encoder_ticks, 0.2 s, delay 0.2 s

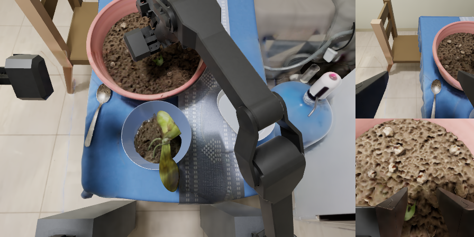R joints 27 133 128 -56 -1 0, 504 11 136, 43 23 -87, 46 -89 -1, 35. L joints 1 69 74 -44 0 1, 349 255 287, 77 1 -64, 0 -100 -1, 86. Camera 149 -16 632, 28 -3 -96, 0 -100 3
2354,3565,3510,1414,2039,2045,35,2061,2833,2885,1543,2052,2060,86

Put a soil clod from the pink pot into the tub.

2353,3617,3507,1480,2046,2047,35,2061,2833,2885,1543,2052,2060,86
